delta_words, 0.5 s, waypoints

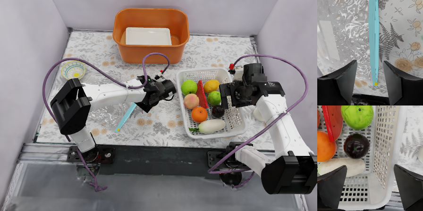R 329 718 382, -5 89 45, 98 -4 17, 82. L -77 758 409, -22 81 54, 75 50 -44, 46. Camera 853, 2 89 46, 100 -2 0

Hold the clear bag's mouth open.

R left 60 down 11 near 32 tipaway 4 cw 2 tipleft 3 open 9 L left 7 down 31 near 4 tipaway 4 ccw 3 tipleft 12 close 1
